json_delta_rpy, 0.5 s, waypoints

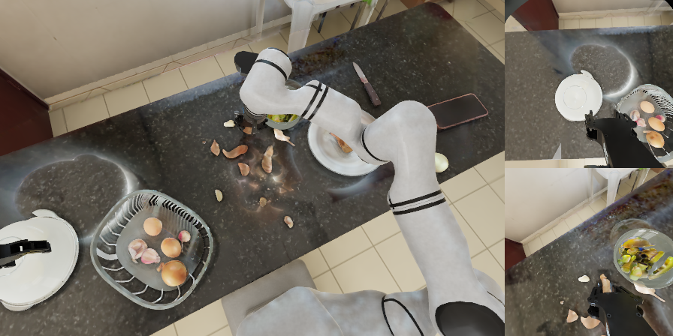R 512 -136 32, 30 -2 -95, -50 -86 -14, 25. L 376 403 143, 8 4 -100, -3 -100 -4, 61. Camera 180 11 645, 32 -15 -93, -43 -90 0

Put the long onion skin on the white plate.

{"right": {"position": {"x": -56.5, "y": -72.9, "z": 70.0}, "rotation": {"roll": 0.1, "pitch": 0.0, "yaw": -0.4}, "grip": 0.32}, "left": {"position": {"x": -0.6, "y": -0.1, "z": 0.6}, "rotation": {"roll": 0.0, "pitch": -0.2, "yaw": 0.2}, "grip": 1.00}}
